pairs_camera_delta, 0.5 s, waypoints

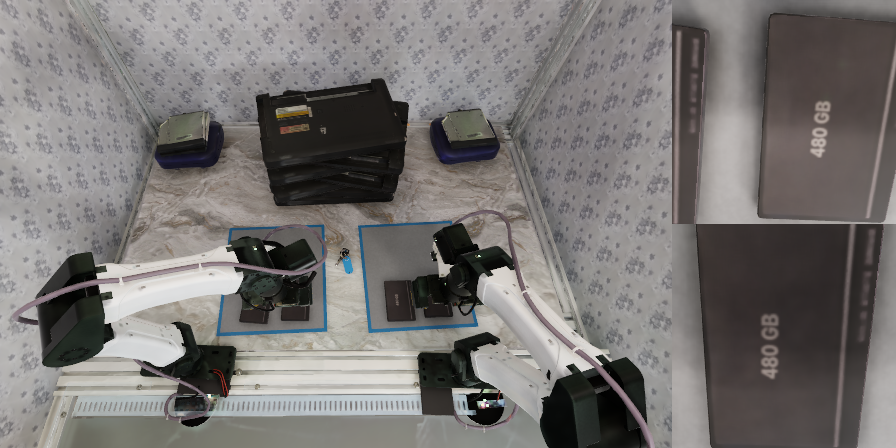R 243 169 816, 0 40 92, 100 -5 3, 92. L -124 166 801, 3 39 92, 100 -8 0, 93. Camera 853, -1 -50 -87

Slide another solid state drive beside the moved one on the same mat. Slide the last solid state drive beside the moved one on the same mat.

R: position x=+10 y=-40 z=-14 rotation rx=+6.8 ry=+0.7 rz=+1.4 grip=+1 | L: position x=-66 y=-43 z=+4 rotation rx=+7.6 ry=-0.9 rz=+3.5 grip=+1
